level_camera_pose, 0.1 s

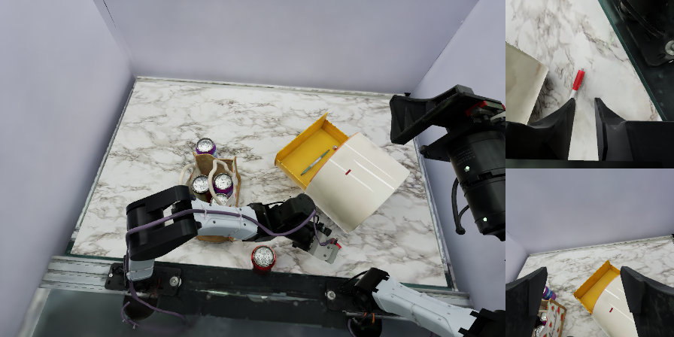R 263 313 281, -2 -2 100, 96 28 3, 90. L 210 782 191, 84 48 -26, -43 30 -85, 24. Camera 855, 1 88 48, 100 -2 0
R566578320498498600596528503090 L553696298584548474457530415024

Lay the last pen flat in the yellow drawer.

L557699298585544470453535418024
